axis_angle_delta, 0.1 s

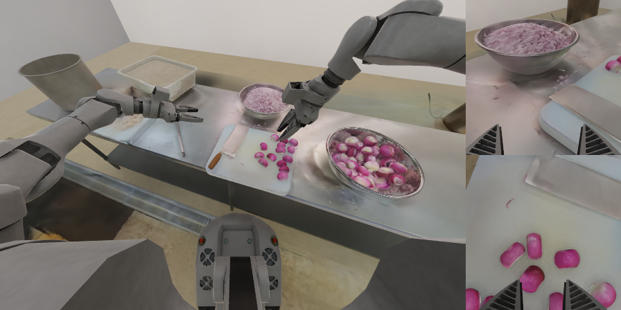R 469 -171 193, 10 28 -95, 99 -7 8, 39. L 637 204 158, 38 -80 -47, -91 -42 0, 75. Base. Head 0 54. Camera 50 26 626, 58 0 -81, 0 -100 -1

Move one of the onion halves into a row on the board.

right position: -0.3 2.7 -0.8; rotation: 0.90 0.37 -0.25 3.1; gripper: 4.0
left position: 0.0 0.0 0.0; rotation: -0.20 0.98 -0.10 0.1; gripper: 7.5
base: 0.0 0.0 0.0
